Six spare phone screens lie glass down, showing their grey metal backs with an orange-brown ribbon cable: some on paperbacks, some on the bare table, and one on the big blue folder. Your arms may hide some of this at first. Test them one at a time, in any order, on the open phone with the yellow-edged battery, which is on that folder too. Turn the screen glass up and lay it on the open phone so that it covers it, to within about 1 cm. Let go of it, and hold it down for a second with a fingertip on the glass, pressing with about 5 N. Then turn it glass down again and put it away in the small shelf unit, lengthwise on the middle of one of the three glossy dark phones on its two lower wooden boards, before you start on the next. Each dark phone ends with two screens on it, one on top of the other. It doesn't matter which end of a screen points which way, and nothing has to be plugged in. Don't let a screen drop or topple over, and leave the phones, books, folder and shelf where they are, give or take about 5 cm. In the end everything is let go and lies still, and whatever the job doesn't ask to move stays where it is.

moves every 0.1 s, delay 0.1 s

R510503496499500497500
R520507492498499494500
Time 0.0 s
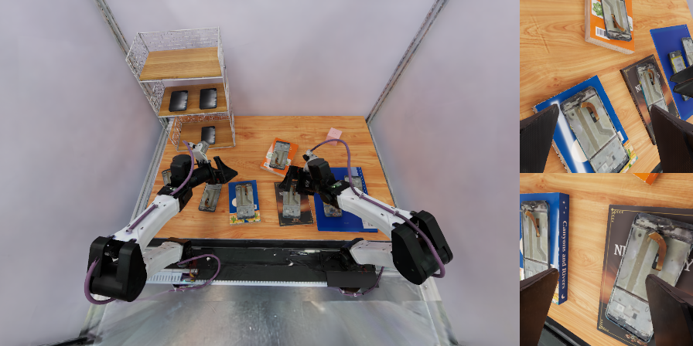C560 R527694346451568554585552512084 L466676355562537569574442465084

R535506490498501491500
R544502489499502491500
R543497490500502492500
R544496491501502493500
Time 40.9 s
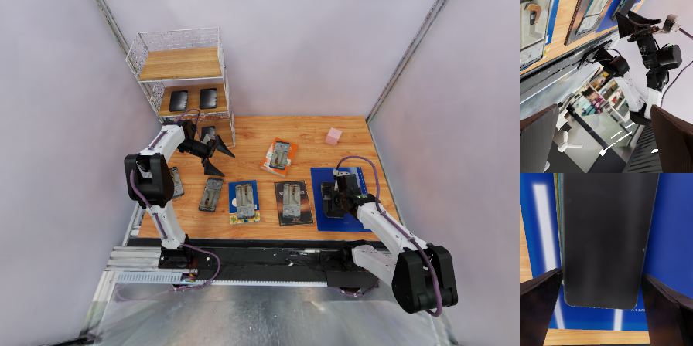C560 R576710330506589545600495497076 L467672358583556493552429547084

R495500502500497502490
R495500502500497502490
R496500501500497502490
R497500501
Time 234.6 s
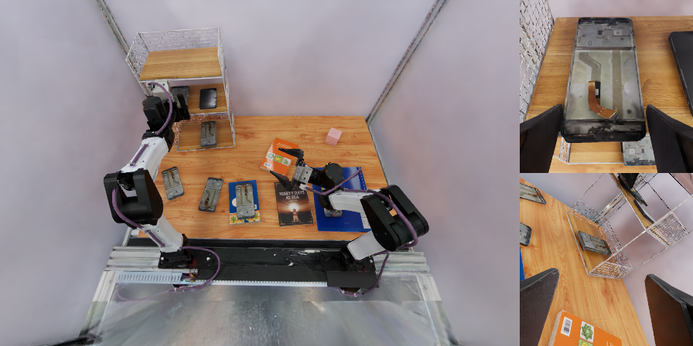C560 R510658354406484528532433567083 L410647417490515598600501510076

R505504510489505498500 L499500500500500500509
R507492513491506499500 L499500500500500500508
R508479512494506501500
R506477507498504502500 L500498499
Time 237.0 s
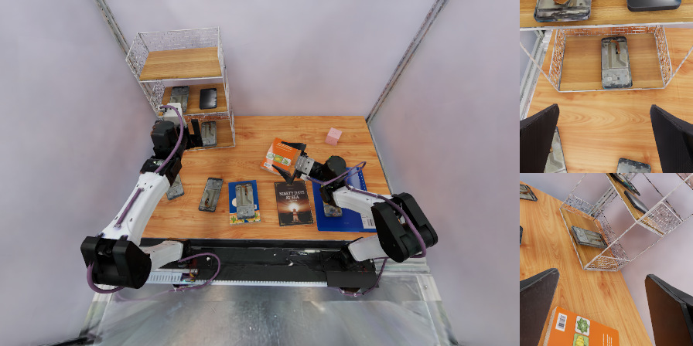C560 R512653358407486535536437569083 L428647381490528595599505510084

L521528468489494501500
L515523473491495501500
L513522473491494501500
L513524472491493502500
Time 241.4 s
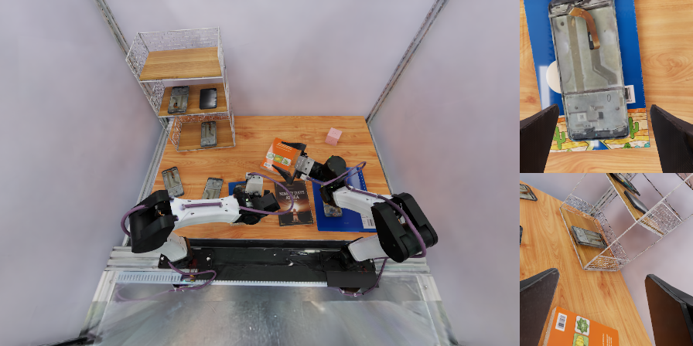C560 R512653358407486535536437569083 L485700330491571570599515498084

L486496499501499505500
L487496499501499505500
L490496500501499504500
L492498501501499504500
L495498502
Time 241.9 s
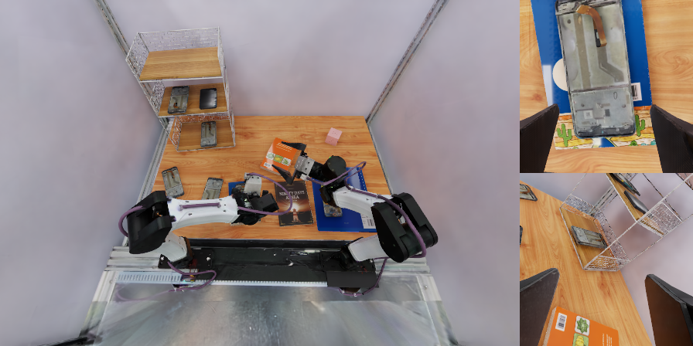C560 R512653358407486535536437569083 L484699330489571569599516498084

L497498502
L500498502
L501499502
L502499501
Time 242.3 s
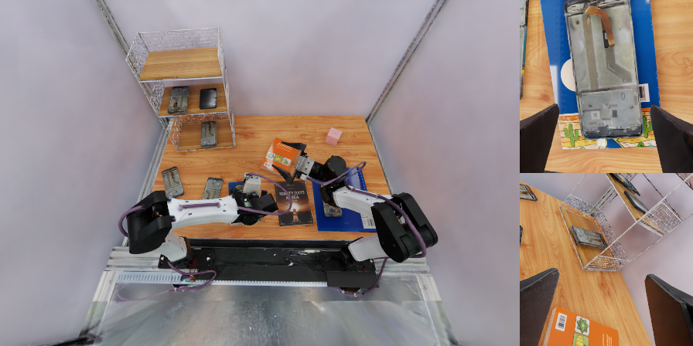C560 R512653358407486535536437569083 L482699330487570570598519499084

L502499501
L503499501
L503499501
L503499501
L502499500
L502499500
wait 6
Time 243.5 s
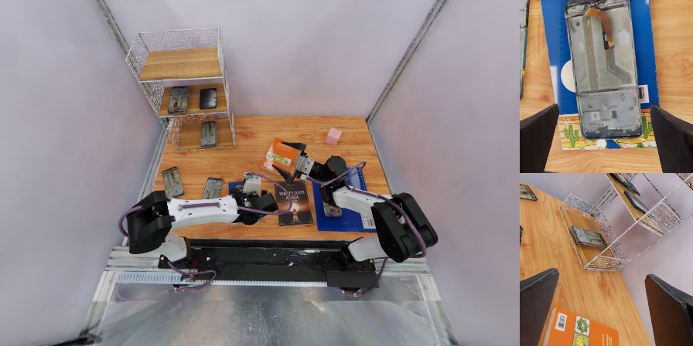C560 R512653358407486535536437569083 L482699330487570570598519499084

hold
L505504503501501498500
L509507506502502497500
L508514507501502497500
L504521507
L498526504
L495528500498502504500
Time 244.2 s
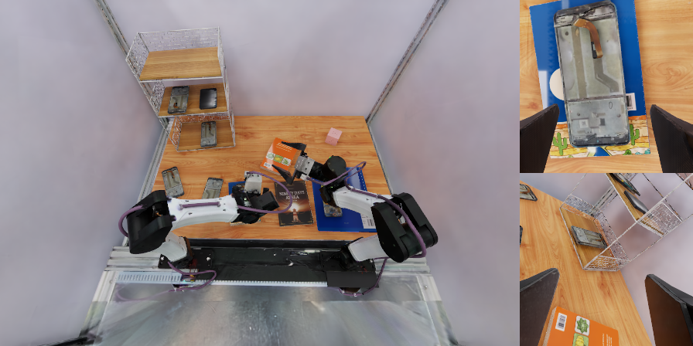C560 R512653358407486535536437569083 L485699333491569572599513500084

L493524497498502504500
L492519497498502504500
L489516496498500501500
L489514496499499499500
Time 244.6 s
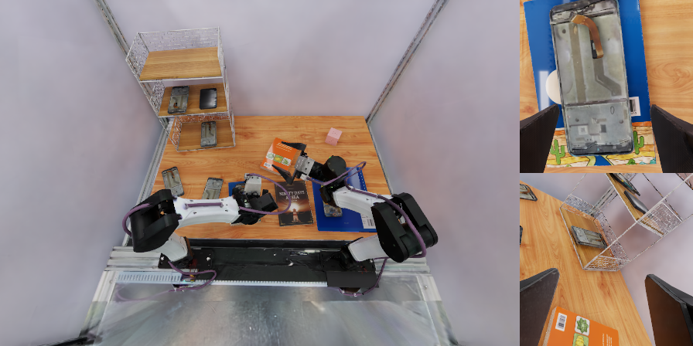C560 R512653358407486535536437569083 L484703333490569572599515499084

L489514495499495495500
L492511494500492490500
L494509493500490487500
L494509493500489486500
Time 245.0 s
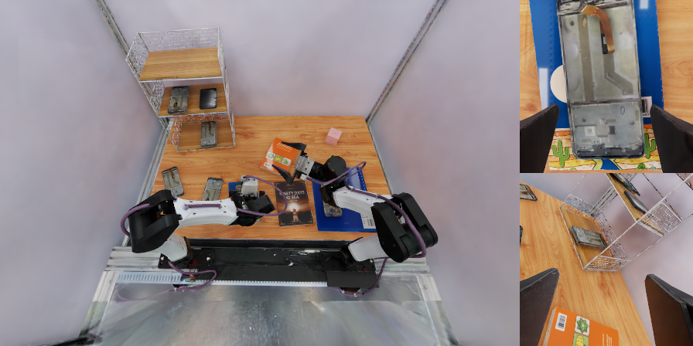C560 R512653358407486535536437569083 L481706332489569572599512503084

L495509494500492490500
L496509494499495493500
L498508495499497496500
L498507496499498497500
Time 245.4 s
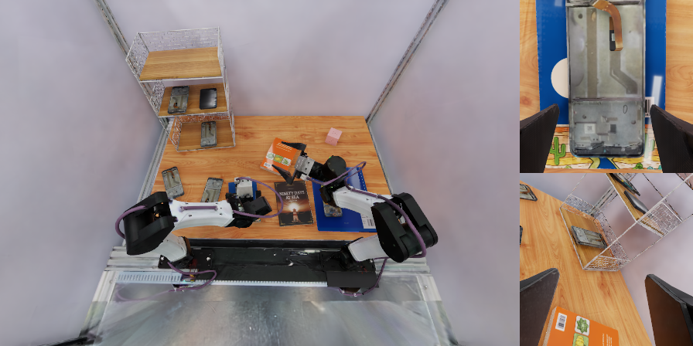C560 R512653358407486535536437569083 L480706331490569572599504510084

L498506496
L497506496
L497506496
L499504497
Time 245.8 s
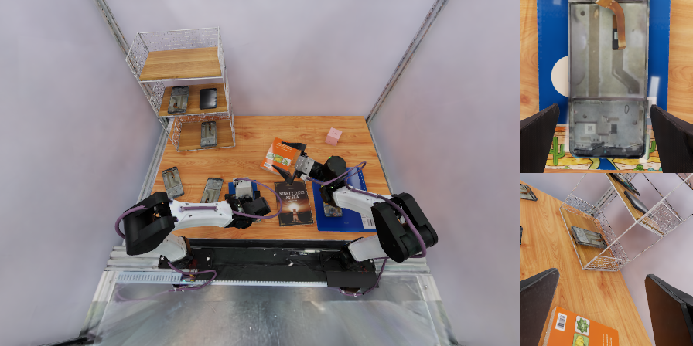C560 R512653358407486535536437569083 L479707331489569572599503512084

L500502498
hold
hold
hold
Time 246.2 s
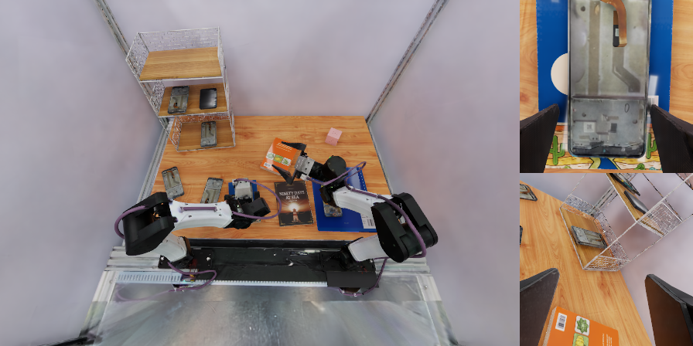C560 R512653358407486535536437569083 L479708330490569571599502512084

hold
L499500500500500501478
L499500500500500501478
L499500500500500501483
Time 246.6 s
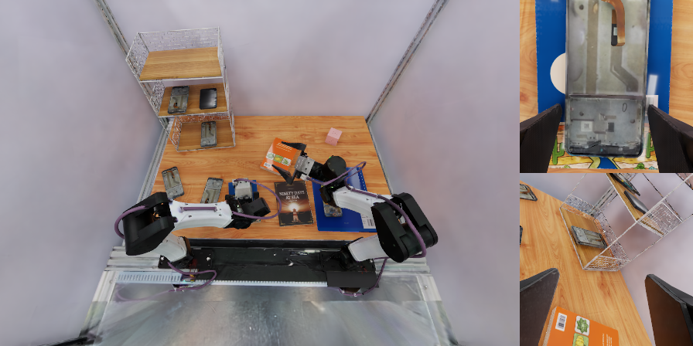C560 R512653358407486535536437569083 L479708330490570571599501512078

L499500500500500501486
L499500500500500501486
L499500500500500501486
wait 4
R498505494495494498500 L499490498499501501490
R496510488490488495500 L498481495499501502490
R498499487487482493500 L497465492498502501490
R499484488487478493500 L498452490498502499490
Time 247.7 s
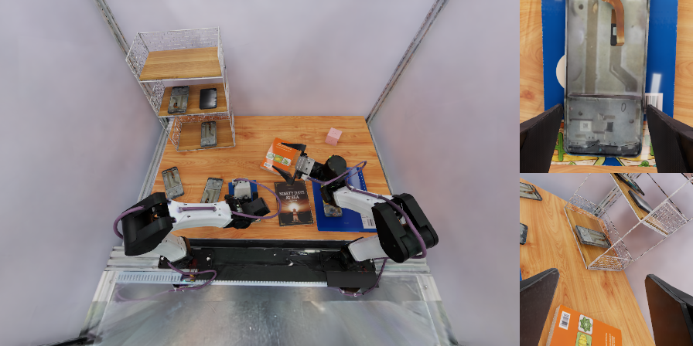C560 R512654357407487533534438571083 L478708330489570570599503512076

R499465499495483496500 L502449494495503493490
R497458506501488499500 L503453496491503489490
R488478506502494500500 L504466499486503486490
R481496505502498501500 L506474502482504484490
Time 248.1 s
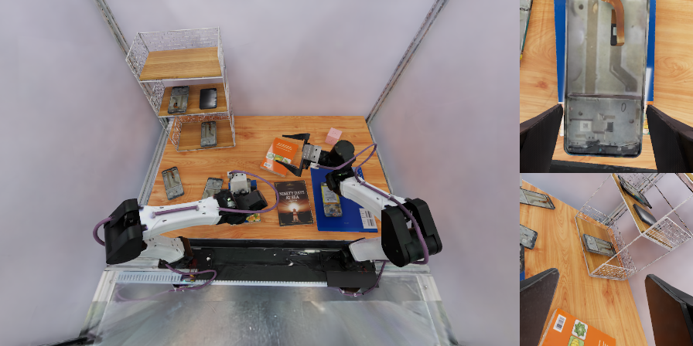C560 R513644359403491522523438575083 L478692328495574568599497511076

R477515502499498501500 L510479502480506481490
R474523502497498500500 L516478501479508478490
R482521502497499500500 L520474501480509476490
R489516502497500499500 L523470502481509474490
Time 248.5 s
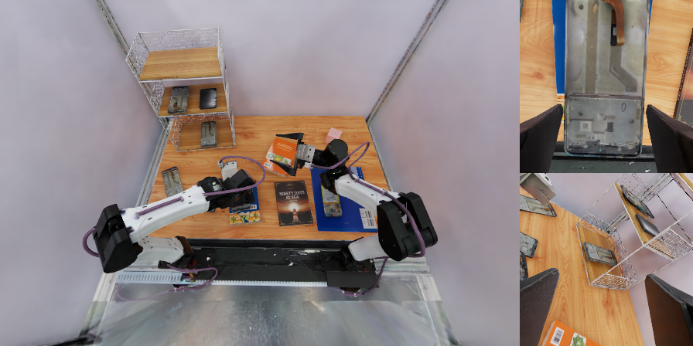C560 R508645358402490519521438575083 L477687331506585553597483516076

R494511502 L524466504481509473490
R496508502 L523464506482508472490
R496508502 L522463508482508472490
R496508501 L522464508482508472490
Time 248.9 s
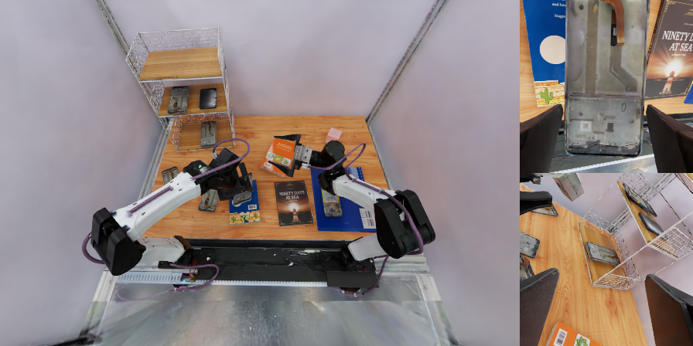C560 R507646358402490519521438576083 L480679335526589538591464521076

R496508501 L521464508482508472490
R496508501 L521463508482508472490
R497507501 L520461508483508471490
R498504501 L520460508484508471490
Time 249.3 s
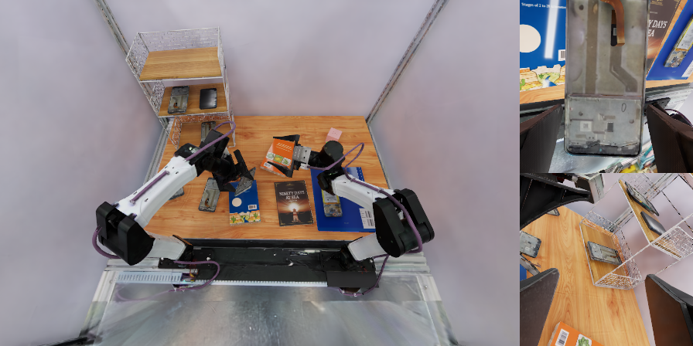C560 R506648359402491519521439576083 L482671340545586523581450530076

L519459508484507470490
L518458509485507470490
L517456510485507469490
L516455511485506469490
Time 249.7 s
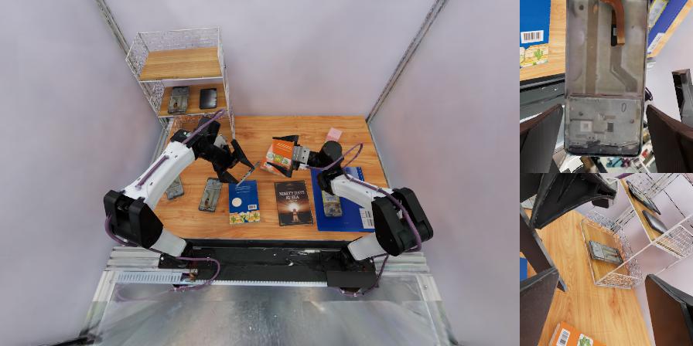C560 R506648359402491519520439576083 L484664344561579512570440539076

L515454511485506469490
L514456509486506470490
L512461506489505474490
L510465504490504477490
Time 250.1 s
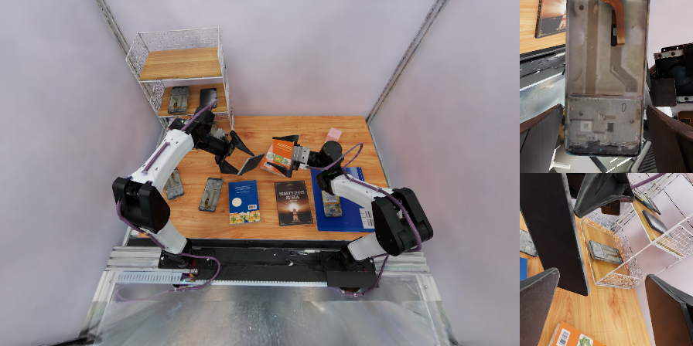C560 R506648359402491519520439576083 L486656350576565502556433548076

L509468504492504479490
L508469506493503480490
L507473507493503482490
L506475506494503484490
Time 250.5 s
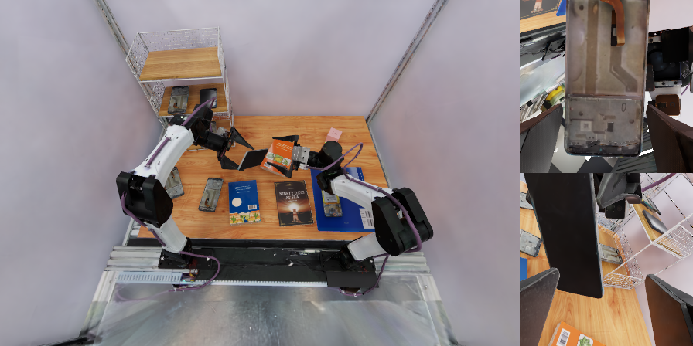C560 R506648359402491519520439576083 L487650352584554496547430553076

L505477506495503485490
L505478507496502486490
L504480508496502487490
L504481506497502488490
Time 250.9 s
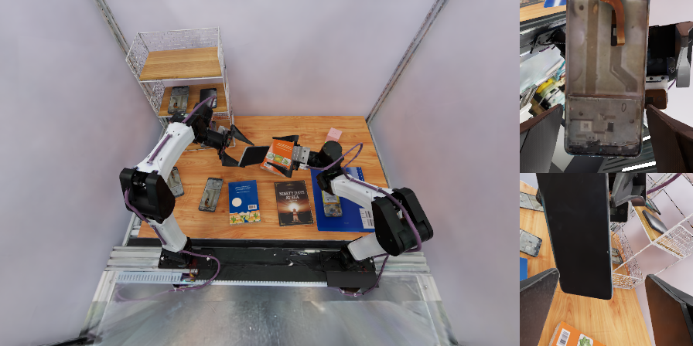C560 R506648359402491519520439577083 L488648354587549494543429556076

L504483504498502489490
L503484502499502490490
L503484501499502490490
L503485501499502490490
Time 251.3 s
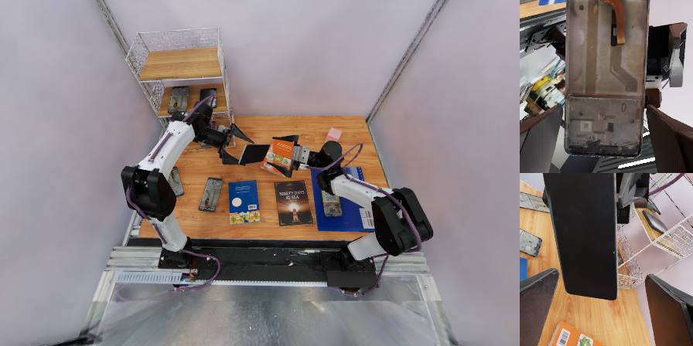C560 R506648359402491519520439577083 L488648355588547494542429557076

L503485501499502490490
L503486501500502491490
L503488501500502493490
L502491500501502495490
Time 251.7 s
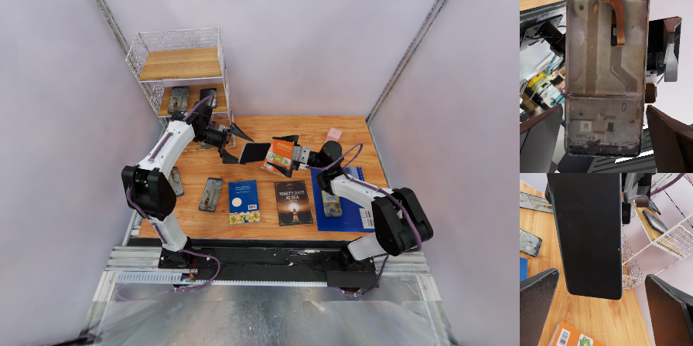C560 R506648359402491519520439577083 L488646356590543493539428558076

L502494500501501496490
L501498499
hold
L500502499
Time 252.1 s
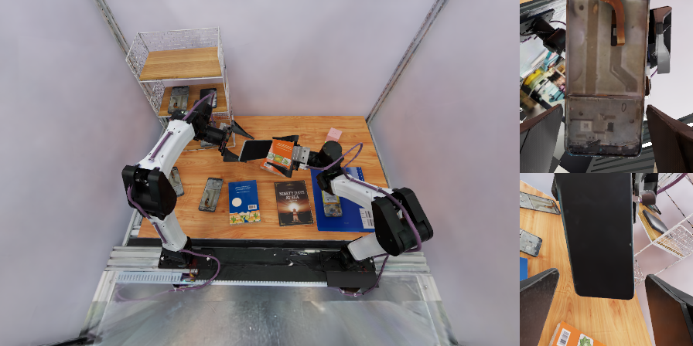C560 R506648359402491519520439577083 L489643356592539493536426557076

L499503498
L499503498
L499503498
L499502498
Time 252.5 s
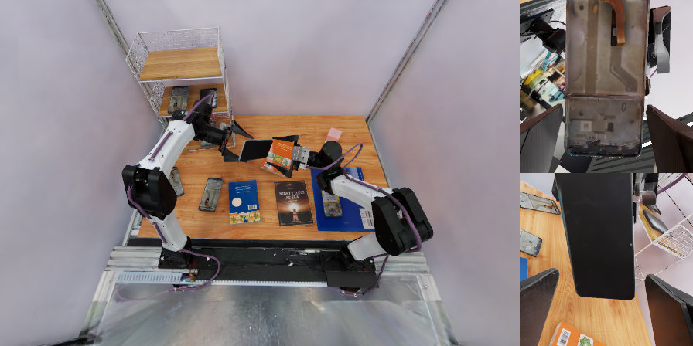C560 R506648359402491519520439577083 L489644356592538492536426557076

hold
hold
hold
hold
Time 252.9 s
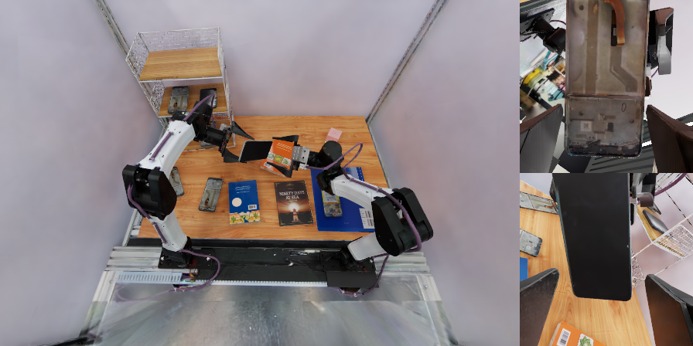C560 R506648359402491519520439577083 L489644356592539492536426558076

hold
R499500501
R497501503
R493502506
R490501508
R488498510
R489494511503502501500
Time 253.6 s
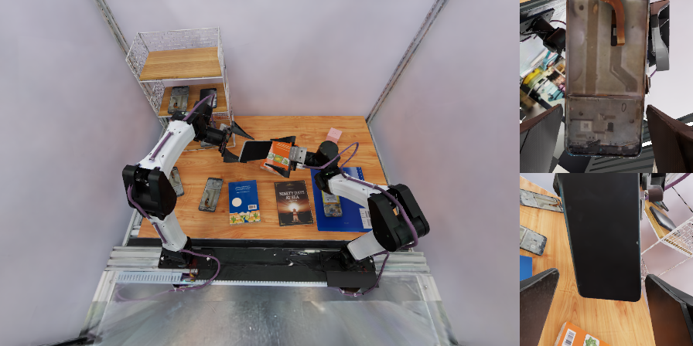C560 R503652360402493518519441579083 L489644356592539492536426557076

R491493508504502501500
R494495505504502501500
R496495503505502501500
R497495503506503502500
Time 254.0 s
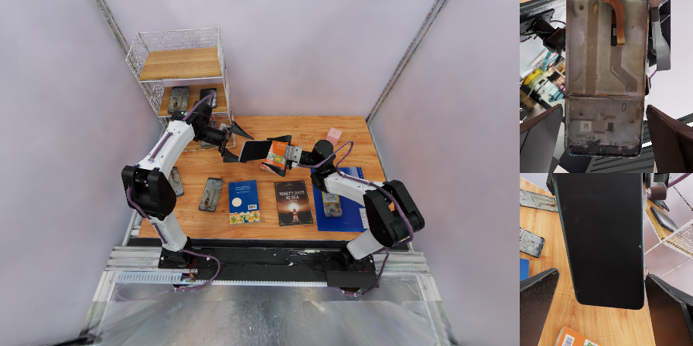C560 R501652361402493519519441578083 L489644356592539493536426557076

R497495503512505503500
R498495504516508504500
R499498504519509504500
R501502503519510503500
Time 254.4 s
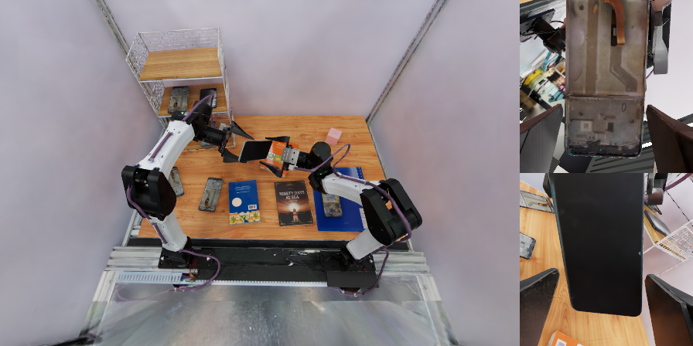C560 R499652362403490521523436573083 L488644356592539493536426557076

R503501503518509503500
R505499502516509503500
R505499501512506502500
R505498500508505502500
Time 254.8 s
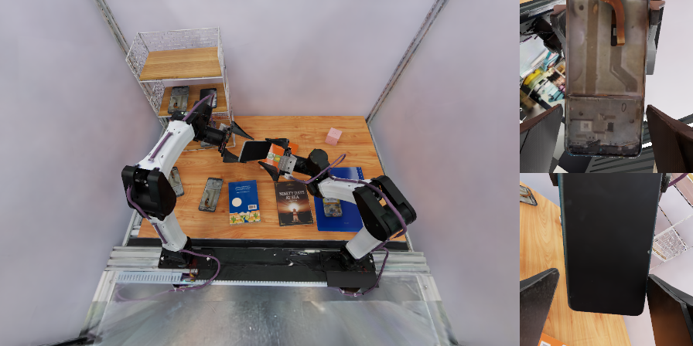C560 R498654362405486526528427563083 L488644356592539492536427558076

R504497500506503502500
R504498499504503502500
R503499499503502501500
R503500499503502501500
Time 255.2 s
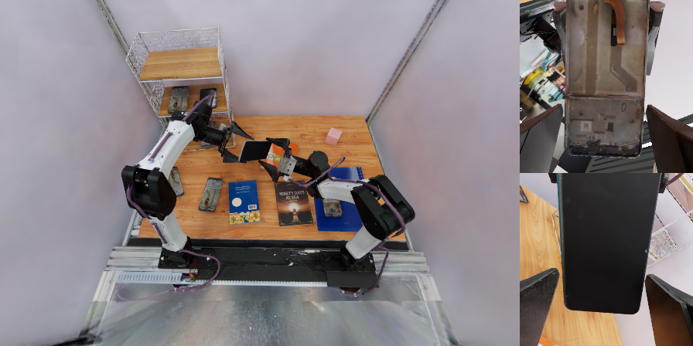C560 R499654363405484527530425559083 L488644356592539492536427558076

R503499499503501501500
R503500499
R502499499
hold
